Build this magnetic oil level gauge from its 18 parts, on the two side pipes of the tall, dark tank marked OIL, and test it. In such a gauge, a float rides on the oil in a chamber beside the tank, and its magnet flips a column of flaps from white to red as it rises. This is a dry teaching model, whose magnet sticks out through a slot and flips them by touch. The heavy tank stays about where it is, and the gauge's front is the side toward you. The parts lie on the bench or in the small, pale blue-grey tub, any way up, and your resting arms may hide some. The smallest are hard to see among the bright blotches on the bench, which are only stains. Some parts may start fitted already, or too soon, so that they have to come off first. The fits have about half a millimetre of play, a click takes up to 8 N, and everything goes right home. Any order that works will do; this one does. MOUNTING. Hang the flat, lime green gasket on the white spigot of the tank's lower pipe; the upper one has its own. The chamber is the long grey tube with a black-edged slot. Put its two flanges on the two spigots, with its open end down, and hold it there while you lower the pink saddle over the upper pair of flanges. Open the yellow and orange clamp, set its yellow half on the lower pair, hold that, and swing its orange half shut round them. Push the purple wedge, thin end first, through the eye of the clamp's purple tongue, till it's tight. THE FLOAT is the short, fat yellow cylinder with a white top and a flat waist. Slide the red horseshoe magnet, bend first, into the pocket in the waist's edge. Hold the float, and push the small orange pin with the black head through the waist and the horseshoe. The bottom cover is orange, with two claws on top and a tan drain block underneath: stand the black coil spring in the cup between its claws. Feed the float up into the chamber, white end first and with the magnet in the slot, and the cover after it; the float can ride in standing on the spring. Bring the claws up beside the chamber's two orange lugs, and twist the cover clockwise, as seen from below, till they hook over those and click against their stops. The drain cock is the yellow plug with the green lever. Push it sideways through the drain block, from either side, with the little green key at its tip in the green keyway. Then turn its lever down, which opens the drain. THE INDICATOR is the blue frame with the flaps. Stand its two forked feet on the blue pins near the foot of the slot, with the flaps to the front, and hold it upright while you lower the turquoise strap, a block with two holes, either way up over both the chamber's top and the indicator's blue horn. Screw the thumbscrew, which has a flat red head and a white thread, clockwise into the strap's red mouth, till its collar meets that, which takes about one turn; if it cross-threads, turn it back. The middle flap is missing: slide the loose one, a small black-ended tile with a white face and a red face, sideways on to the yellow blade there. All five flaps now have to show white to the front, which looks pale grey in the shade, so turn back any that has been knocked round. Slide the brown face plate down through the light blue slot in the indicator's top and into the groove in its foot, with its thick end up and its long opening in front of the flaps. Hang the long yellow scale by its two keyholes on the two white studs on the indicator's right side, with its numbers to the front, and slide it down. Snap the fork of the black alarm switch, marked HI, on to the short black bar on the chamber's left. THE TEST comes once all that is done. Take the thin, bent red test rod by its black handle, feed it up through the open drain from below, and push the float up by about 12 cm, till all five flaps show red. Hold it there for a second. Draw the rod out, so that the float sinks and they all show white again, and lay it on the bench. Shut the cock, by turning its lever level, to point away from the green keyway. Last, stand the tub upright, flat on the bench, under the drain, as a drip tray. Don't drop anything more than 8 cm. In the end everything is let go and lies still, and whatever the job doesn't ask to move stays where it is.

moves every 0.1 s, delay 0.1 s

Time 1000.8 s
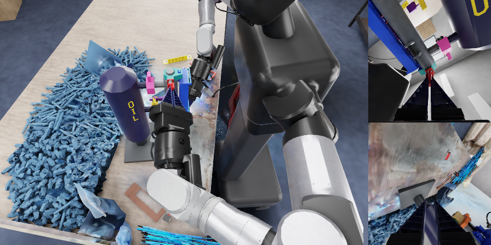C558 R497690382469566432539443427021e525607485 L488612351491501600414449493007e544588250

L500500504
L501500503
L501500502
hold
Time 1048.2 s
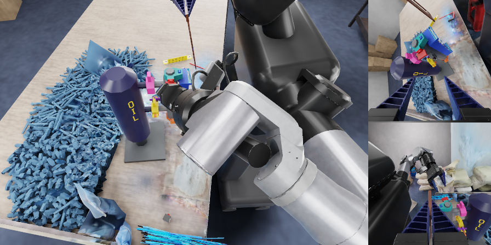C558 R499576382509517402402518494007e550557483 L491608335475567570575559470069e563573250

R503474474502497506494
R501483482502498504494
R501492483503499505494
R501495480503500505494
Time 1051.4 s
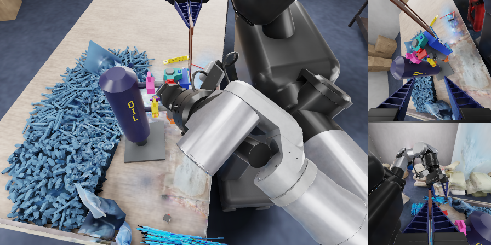C558 R502574366509524403400501491007e547549476 L491608335475567570575559470069e563573250

R500504500
R500505500
R500505500
R500505500
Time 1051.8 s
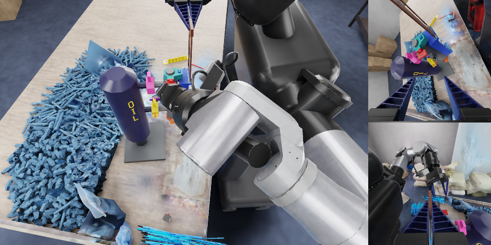C558 R502576366509524403400500490007e546550476 L491608335475567570575559470069e563573250

R499505501
R500507501
R500500500
R500500500500500500494
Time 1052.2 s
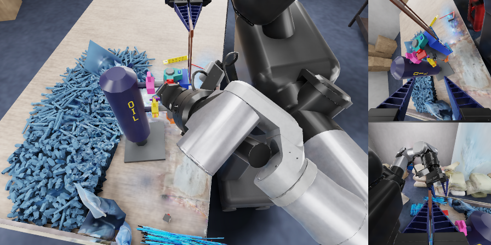C558 R502576366509523403400500491007e546550477 L491608335475567570575559470069e563573250

hold
hold
hold
hold
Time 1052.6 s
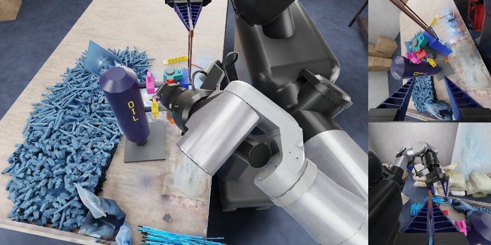C558 R502576366509523403400500491007e546550476 L491608335475567570575559470069e563573250

R500499499502500500494
R500498498504500500494
R501498499
hold
R500502500
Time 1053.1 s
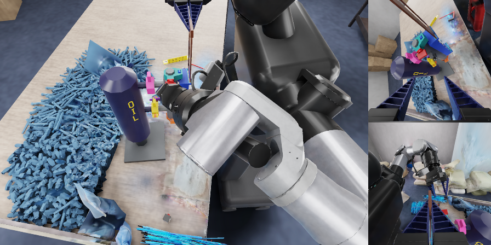C558 R502576365509526404400500491007e547548475 L491608335475567570575559470069e563573250

R500504500
R500506500
R500508500
R500500500500500500494
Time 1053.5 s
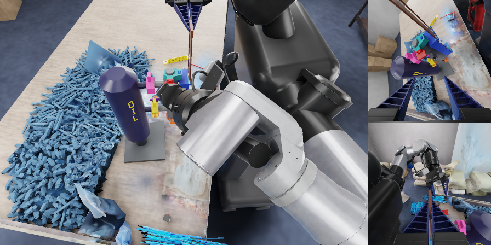C558 R502576365509525404400500491007e547549475 L491608335475567570575559470069e563573250

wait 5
R500501501
hold
R500502500
R500503500
R500505500
R500500500
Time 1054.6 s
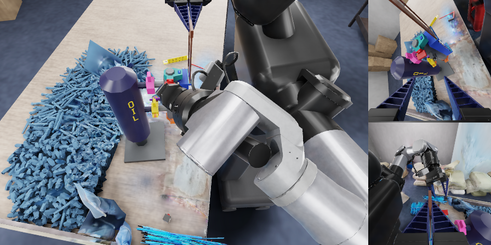C558 R502576365509525403400500491007e547549475 L491608335475567570575559470069e563573250

hold
hold
hold
hold
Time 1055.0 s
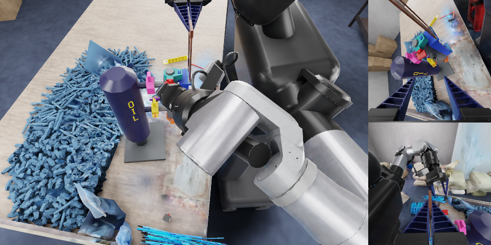C558 R502576365509525404400500491007e547549475 L491608335475567570575559470069e563573250

R500500500
R500499501
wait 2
R499502500
R499504500
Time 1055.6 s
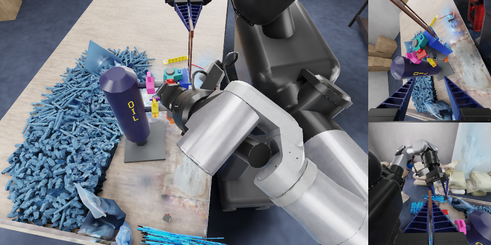C558 R502576365509525404400500490007e547549475 L491608335475567570575559470069e563573250

R499506501
R500500500
hold
hold
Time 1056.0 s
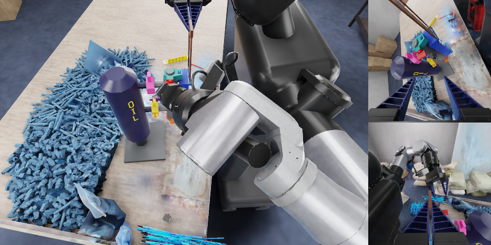C558 R502576365509525404400500491007e547549475 L491608335475567570575559470069e563573250

hold
hold
R500499501
R499497502499500500494
R499497501
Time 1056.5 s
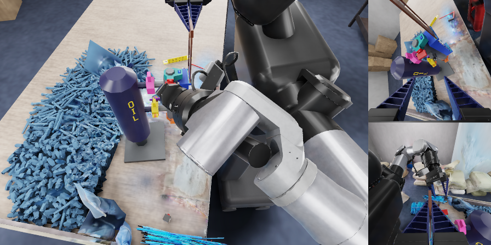C558 R502576365509525404400500491007e547549475 L491608335475567570575559470069e563573250

R499497501
R499499500
R500500500
R500502500
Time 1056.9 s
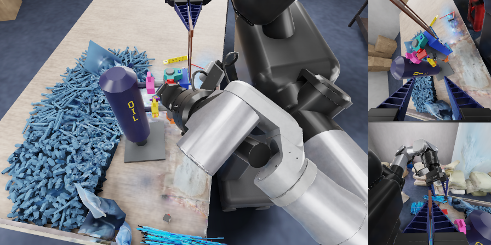C558 R502576366509525404400500490007e547549475 L491608335475567570575559470069e563573250

R499503500
R499504500
R500504500
R500504500
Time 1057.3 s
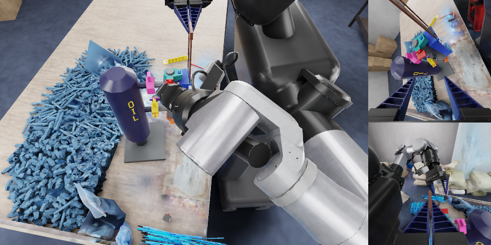C558 R502578366509525404400500491007e546549476 L491608335475567570575559470069e563573250

R500502500
hold
hold
hold
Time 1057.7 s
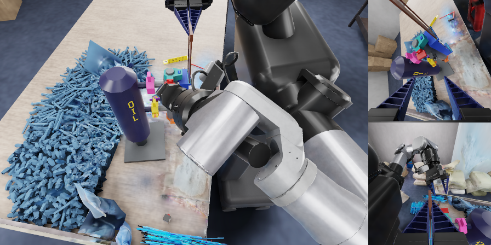C558 R502579366509525404400500491007e545550476 L491608335475567570575559470069e563573250

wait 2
R500513499
R500527499
R500534500
R500533500
R500533500
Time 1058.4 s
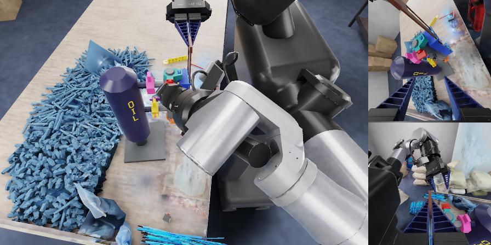C558 R502589365509524403400499491007e543552477 L491608335475567570575559470069e563573250

R500533500
R500531500501501500494
R500526500
R500521500
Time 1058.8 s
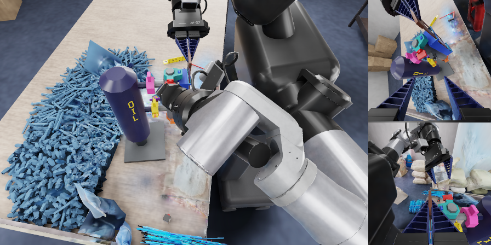C558 R502602365508525403400499491007e539554478 L491608335475567570575559470069e563573250

R500512500
R500510500
R500511500
R500511500
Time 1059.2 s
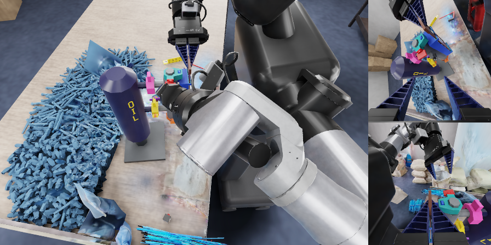C558 R501608366508525403400499491007e536555477 L491608335475567570575559470069e563573250

R500509499
R500508499
R500507500
R500506500
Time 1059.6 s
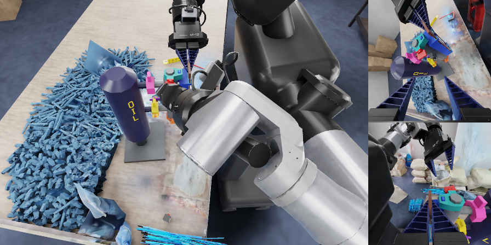C558 R501611365508525403400499491007e534556477 L491608335475567570575559470069e563573250

R500506500
R500506500
R500504500
hold
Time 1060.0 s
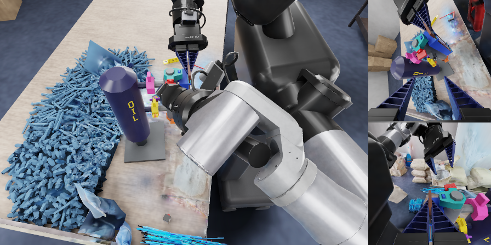C558 R501613365508525403400500492007e533556477 L491608335475567570575559470069e563573250

hold
hold
R500500500501500500494
R500501500502500500494
hold
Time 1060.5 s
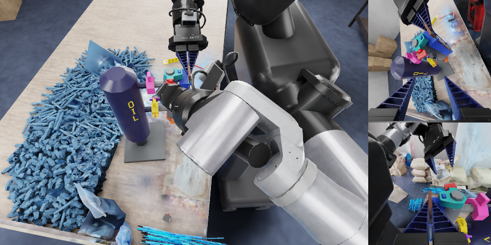C558 R502613365508526404400499491007e533556477 L491608335475567570575559470069e563573250

R500502500
R500504500
R500506500
R500506500
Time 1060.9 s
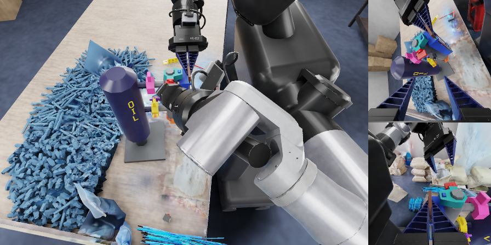C558 R501614365508526404400499491007e533556476 L491608335475567570575559470069e563573250

R500505500
R500505500
R500505500
R500500500500500500494
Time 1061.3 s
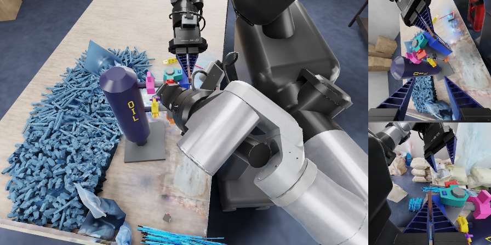C558 R501615365508525404400499491007e532556476 L491608335475567570575559470069e563573250

hold
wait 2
R500500500500500500514
R500500500500500500509
R500500500500500500506
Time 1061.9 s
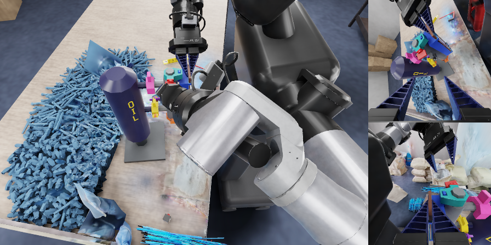C558 R502615365508525404400499491013e532557476 L491608335475567570575559470069e563573250

hold
hold
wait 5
R499497511 L499511491496499495469
R498494523 L497523482491499490469
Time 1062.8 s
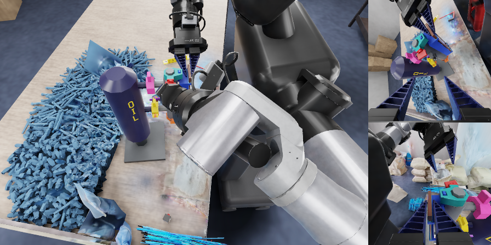C558 R502615367509525404400500491016e534557478 L491610334477570568576557468056e562573250

R491495525503505501500 L495528478492498491481
R486497521506509501500 L495528478494498494500
R486496519506509502500 L496529477495499495500
R489497512504506502500 L497519486497500496500
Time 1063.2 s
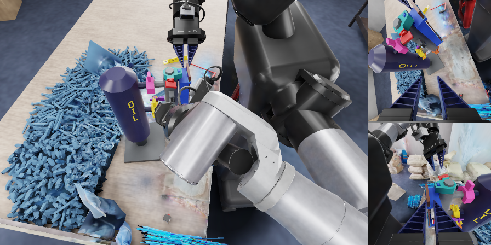C558 R499614375502531405400500498016e542559482 L490620326483577561582546465038e559572251

R486504519504507501500 L497519486497500497500
R482511530506510500500 L496525481497500497500
R482514535508510500500 L496530477497499496500
R492509522505506499500 L497520485498499497500
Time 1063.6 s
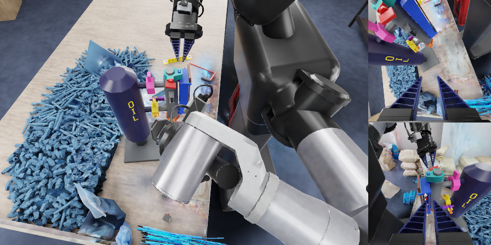C558 R494616384492538408400499508016e549555481 L488630319487581557584540463038e558573251

R493510522504505499500 L497520485497500497500
R493514528505506498500 L496525481497500497500
R490517533505508498500 L496529478497499497500
R494512523504505499500 L497520485498499498500
